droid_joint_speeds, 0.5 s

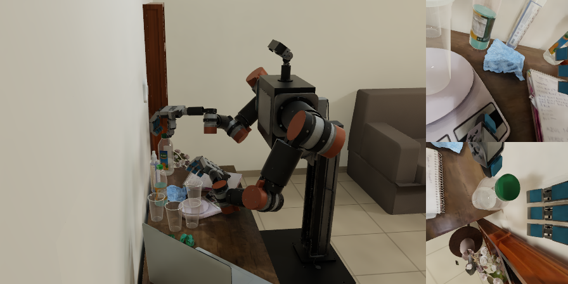R joints 140 -105 36 69 -48 -84 -114, 568 -285 236, 0 0 -100, -57 82 0, 66, tips -100 -56 142, -115 -135 144, -90 -154 141, -63 -170 138. L joints -116 -83 -33 64 -130 -40 -34, 388 30 60, 55 -1 -83, 45 -83 31, 137, tips -104 38 147, -153 199 131, -123 216 130, -91 228 130. Camera 523 1775 936, -10 -93 -34, -99 11 0

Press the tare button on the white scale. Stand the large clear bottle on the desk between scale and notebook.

[0.02, 0.11, -0.16, 0.01, 0.12, -0.04, 0.15, 0.88, 0.004, -0.022, -0.014, 0.034, 0.050, -0.018, 0.058, 0.094, -0.048, 0.054, 0.095, -0.050, 0.01, -0.01, -0.01, -0.02, -0.01, -0.02, 0.03, 0.02, 0.002, 0.000, 0.000, 0.000, 0.000, 0.000, 0.000, 0.000, 0.000, 0.000, 0.000, 0.000]
